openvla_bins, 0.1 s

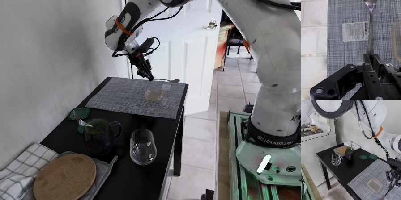R 4 -116 1062, 55 74 40, -30 62 -73, 13. Camera 542, -5 -84 -54

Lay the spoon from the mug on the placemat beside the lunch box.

129 132 131 125 127 126 0
